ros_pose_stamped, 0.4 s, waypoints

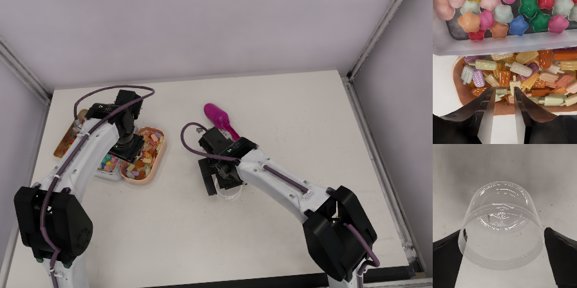R 333 -64 49, 24 5 -97, 24 -97 1, 89. L 438 221 72, 14 31 -94, 91 -41 0, 23. Camera 71 -19 826, 46 -2 -89, -8 -100 -2
right_pose: {position: {x: 0.3330, y: -0.0637, z: 0.0489}, orientation: {x: -0.985, y: -0.122, z: -0.123, w: 0.009}}
right_gripper: {position: 0.0891}
left_pose: {position: {x: 0.4381, y: 0.2211, z: 0.0720}, orientation: {x: -0.827, y: -0.535, z: -0.144, w: 0.094}}
left_gripper: {position: 0.0226}

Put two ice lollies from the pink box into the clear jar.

right_pose: {position: {x: 0.2861, y: -0.1582, z: 0.1009}, orientation: {x: -0.995, y: -0.027, z: -0.091, w: 0.007}}
right_gripper: {position: 0.0896}
left_pose: {position: {x: 0.4376, y: 0.2218, z: 0.0445}, orientation: {x: -0.828, y: -0.534, z: -0.139, w: 0.095}}
left_gripper: {position: 0.0228}
